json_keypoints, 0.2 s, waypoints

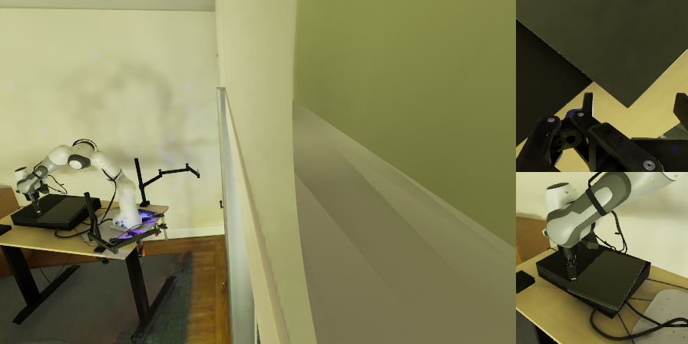R 594 153 80, 1 -6 -100, -74 67 -5, 75. Camera -1207 1595 1154, 14 -90 -41, -99 -15 0
{"arm": {"points": [592.6, 160.4, 199.4, 628.6, 121.3, 81.7, 558.6, 185.3, 77.4]}}

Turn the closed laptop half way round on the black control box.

{"arm": {"points": [615.8, 191.5, 178.9, 652.2, 148.2, 62.8, 582.4, 213.0, 56.0]}}
